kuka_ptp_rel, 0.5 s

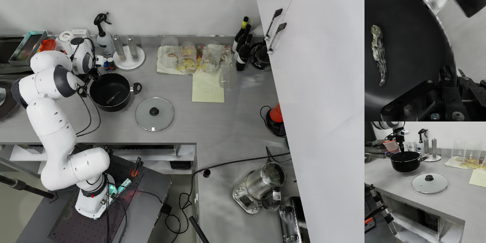R joints 45 37 -16 -104 13 139 40, 560 332 116, 0 1 -100, 30 95 1, 6. Camera -99 -479 1332, 43 16 -89, 35 -94 0

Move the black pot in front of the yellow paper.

PTP_REL {A1 -0.45, A2 -0.14, A3 0.50, A4 -0.01, A5 -0.52, A6 0.02, A7 0.37}
GRIP(0.1)
